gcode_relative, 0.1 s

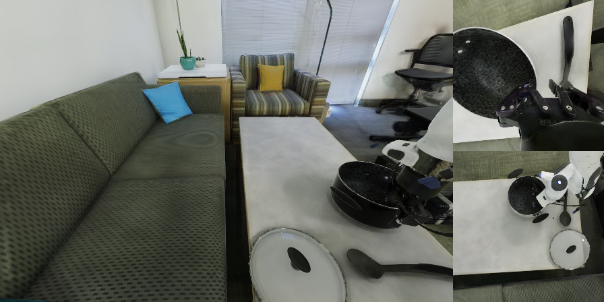R 506 -23 94, 3 -2 -100, -90 44 -4, 47. Camera 268 481 521, 83 -15 -54, -18 -98 -1

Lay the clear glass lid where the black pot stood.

G91 G1 X-0.1 Y-0.3 Z9.5 A0.0 B0.0 C0.0 S46.0
